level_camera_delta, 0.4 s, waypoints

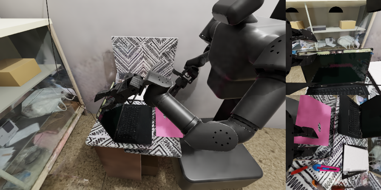R 216 625 772, -54 83 -12, -6 10 99, 30. L -220 421 464, -81 57 14, 56 82 -10, 45. Camera 734, 0 62 78, 100 0 0

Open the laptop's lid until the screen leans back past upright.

R500500500500500500499 L481506499500499500499
